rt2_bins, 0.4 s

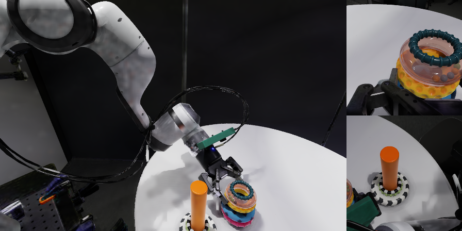R 563 -364 75, -14 -90 -42, -99 15 0, 85. Camera 196 -486 533, 60 65 -47, 73 -69 -1

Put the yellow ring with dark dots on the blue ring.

0 128 128 123 128 128 128 64
